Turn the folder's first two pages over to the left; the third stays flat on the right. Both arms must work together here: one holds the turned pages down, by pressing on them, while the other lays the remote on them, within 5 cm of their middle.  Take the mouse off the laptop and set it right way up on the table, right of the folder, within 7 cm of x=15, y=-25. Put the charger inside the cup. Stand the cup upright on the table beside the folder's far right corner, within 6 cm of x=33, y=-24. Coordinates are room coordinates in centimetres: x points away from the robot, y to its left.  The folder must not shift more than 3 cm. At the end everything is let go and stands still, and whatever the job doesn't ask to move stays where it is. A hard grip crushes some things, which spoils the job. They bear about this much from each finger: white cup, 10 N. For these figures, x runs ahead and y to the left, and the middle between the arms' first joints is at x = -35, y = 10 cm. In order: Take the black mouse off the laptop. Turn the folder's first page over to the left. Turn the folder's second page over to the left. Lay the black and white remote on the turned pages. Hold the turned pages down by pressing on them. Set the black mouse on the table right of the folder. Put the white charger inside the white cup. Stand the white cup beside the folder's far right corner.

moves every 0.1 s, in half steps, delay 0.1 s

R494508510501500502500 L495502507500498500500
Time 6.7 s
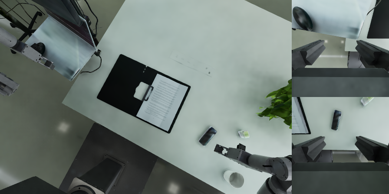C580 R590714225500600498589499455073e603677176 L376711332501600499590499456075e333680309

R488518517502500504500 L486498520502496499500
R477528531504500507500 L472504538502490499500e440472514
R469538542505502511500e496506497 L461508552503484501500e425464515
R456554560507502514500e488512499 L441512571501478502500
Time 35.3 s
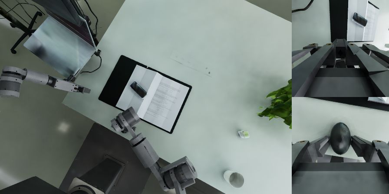C580 R469771257499600501596501470052e523689204 L424731303548588499581455462000e316688292

R501500502500500500460
R500500500500500500460
hold
hold
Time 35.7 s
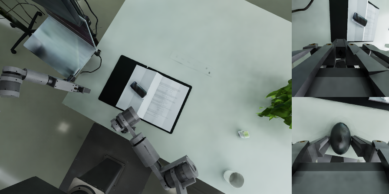C580 R469771257499600501596501470052e523689204 L424731303548588499581455462000e316688292

hold
hold
R500488500
R500478500
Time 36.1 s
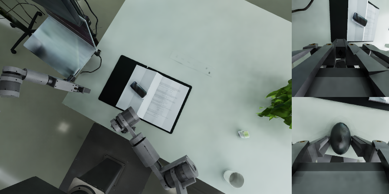C580 R470770257499600500596501470052e524688205 L424731303548588499581455462000e316688292

R503454501
R505432502
R549442505
R593460508
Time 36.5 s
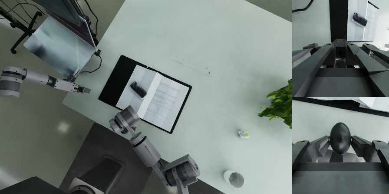C580 R473759257499600501596501471052e529688206 L424731303548588499581455462000e316688292

R621484510e601506502
R624500508e603506492
R630504512
R629504508
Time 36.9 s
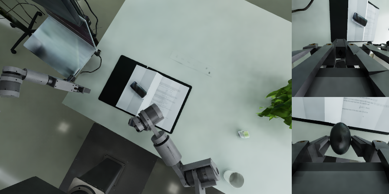C580 R499758259500600501596501471052e548689205 L424731303548588499581455462000e316688292

R629504508
R629504508
R629504508
R627504509
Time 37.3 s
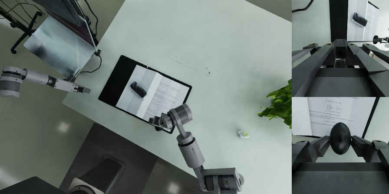C580 R526759261500600500596500471052e566688201 L424731303548588499581455462000e316688292

R627504509
R627502509
R627504509
R624504508
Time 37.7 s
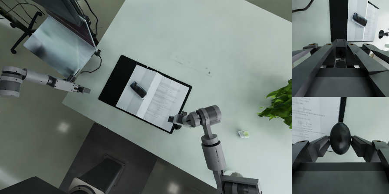C580 R553759263500600500596500472052e581684195 L424731303548588499581455462000e316688292

R615516508
R602528508
R555542504
R514550502
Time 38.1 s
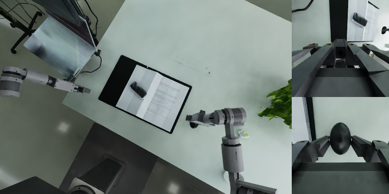C580 R573765265500600501595500470052e589682192 L424731303548588499581455462000e316688292

R499538498
R499524498
R500512500500500500517
R498504501500500500517
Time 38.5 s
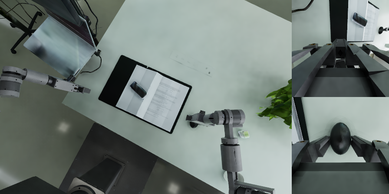C580 R572770265499600501595501470052e588683191 L424731303548588499581455462000e316688292

R498500501500500500516
R500500500500500500509
hold
hold
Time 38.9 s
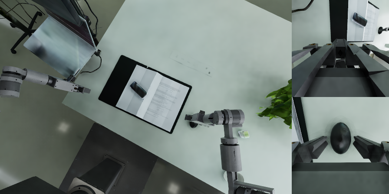C580 R572770265499600501595501470065e588683191 L424731303548588499581455462000e316688292

R500490500
R500480500
R502454499
R504434500
R545438491502492499500
R583450479500484500500
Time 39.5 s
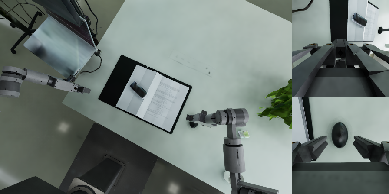C580 R575759265499600501597501474065e593680190 L424731303548588499581455462000e316688292

R608466471500480500500
R617478470500480500500
R620482468500480500496
R617484467500480500500
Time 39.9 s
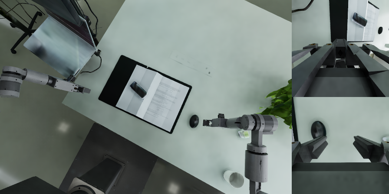C580 R599754258500600500600500491065e604673184 L424731303548588499581455462000e316688292

R620484468500480500495
R620482468500480500500
R617482470502482499500
R612482470502480499500
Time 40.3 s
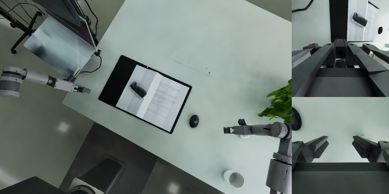C580 R624751251500600501600500507061e613666177 L424731303548588499581455462000e316688292

R589486477500484500500
R572488483500490500500
R551492486500492500500
R535494490500494500500
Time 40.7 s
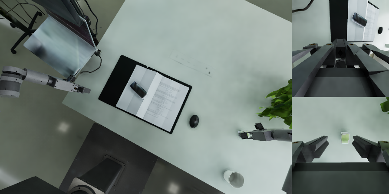C580 R639748247500600501599500517061e617661175 L424731303548588499581455462000e316688292

R516496497
R504498500
hold
hold
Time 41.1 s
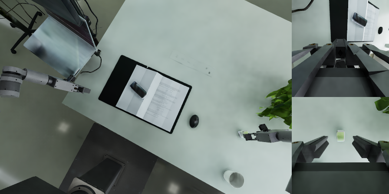C580 R642748246500600501598500518061e617660175 L424731303548588499581455462000e316688292

R500508500
R500516500
R502534499
R502550499
R501550497
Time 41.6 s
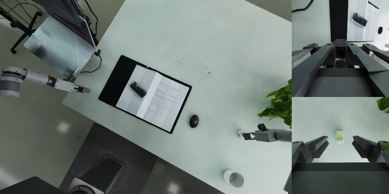C580 R642754247499600502598500518061e616662176 L424731303548588499581455462000e316688292

R499544498500498500500
R500530500
R500518500
R500510500500500500460
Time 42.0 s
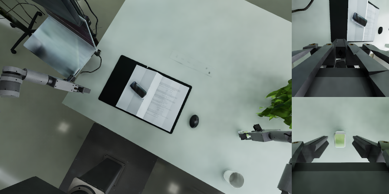C580 R642760247499600502598500519061e614664177 L424731303548588499581455462000e316688292

R500506500500500500460
R500502500499500498460
R499500498500500500469
R502504490497500499472
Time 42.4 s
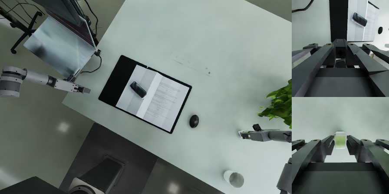C580 R642761247499600502598500519030e614665177 L424731303548588499581455462000e316688292

R501498497499500498472
R500498500500500500472
hold
hold
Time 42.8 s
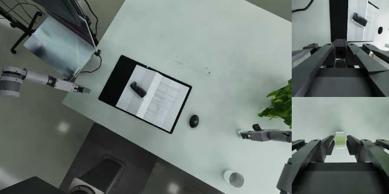C580 R642761247500600502598500519030e614665177 L424731303548588499581455462000e316688292

hold
hold
R500490500
R500478500
R499450494
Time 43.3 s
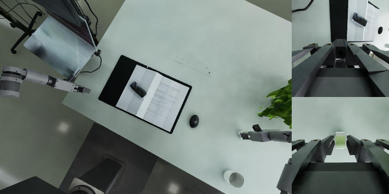C580 R642760246500600501598500519030e615663175 L424731303548588499581455462000e316688292

R497426490500502500490
R486416458500510500490
R474414428500518500490
R467438396499522498490
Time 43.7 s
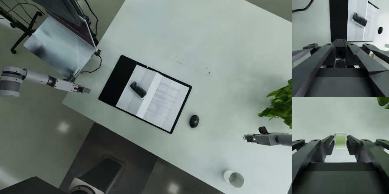C580 R638742238500600501599500511030e620659164 L424731303548588499581455462000e316688292

R461458383499522498490
R458476374498524501490
R458486374498526501490
R456492374497524499490
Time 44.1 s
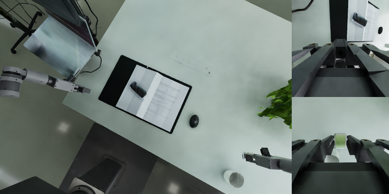C580 R628736210500600501599500489030e626646136 L424731303548588499581455462000e316688292

R456492379497524499490
R463494393500520500490
R471494409500516500490
R481496438497512499490e499424462
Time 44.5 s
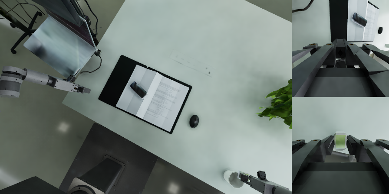C580 R621735192500600501597500476030e627631120 L424731303548588499581455462000e316688292

R490498461497508499490e498454483
R494500483
R498500492
hold
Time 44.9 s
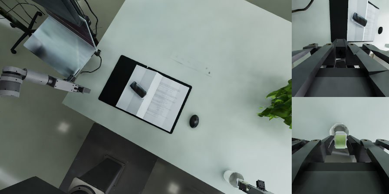C580 R619734186500600500596500472030e627622116 L424731303548588499581455462000e316688292

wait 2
R498508505
R495518509
R495540507
R497560504
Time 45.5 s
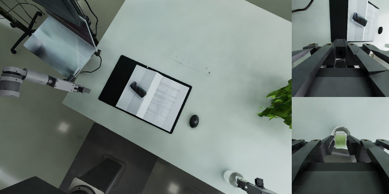C580 R619738189500600501596500472030e626628117 L424731303548588499581455462000e316688292

R496568502
R498572501
R498560501
R498546501
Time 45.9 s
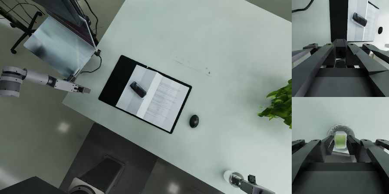C580 R618752188500600500596500472030e624640117 L424731303548588499581455462000e316688292

R498532501
R498522501
R500512500500498500514
R500506500500498500509
